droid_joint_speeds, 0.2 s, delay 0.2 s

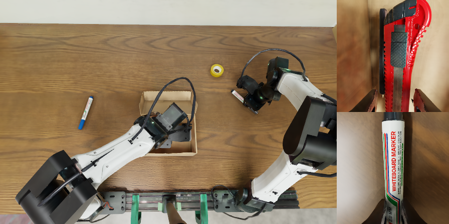R joints -15 115 75 -45 -8 -58, 369 -322 15, 10 13 -99, 68 -73 -2, 14. L joints -47 94 53 -31 -3 46, 241 16 47, 26 -16 -95, -96 1 -26, 36. Camera 60 29 788, 33 -4 -94, -1 -100 3

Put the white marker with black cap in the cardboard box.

[0.06, -0.30, 0.23, -0.61, -0.01, -0.05, 1.00, 0.00, -0.25, 0.48, -0.82, 0.00, -0.04, 0.61]
